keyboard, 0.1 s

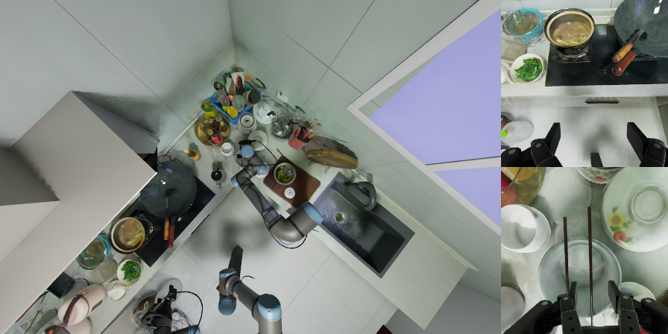R -28 1301 210, -2 100 8, 99 0 14, 46. L -470 1039 -590, -37 88 31, 67 2 74, 87. Camera 1453, 0 100 10, 100 0 0

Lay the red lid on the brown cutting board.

R> d3 r1 s3 q1
